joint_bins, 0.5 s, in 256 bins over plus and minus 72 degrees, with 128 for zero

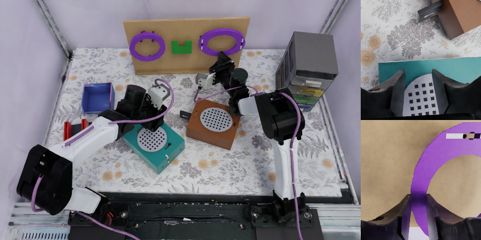R joints 17 131 71 59 -10 -91, 589 -125 154, 89 46 0, 0 1 100, 21. L joints -27 81 49 -12 13 11, 318 112 126, 54 -52 -66, -68 -73 1, 38. Camera -173 12 972, 50 2 -87, 1 -100 -2

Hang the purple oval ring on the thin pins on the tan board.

128 129 130 127 128 128 0 128 128 128 128 128 128 112
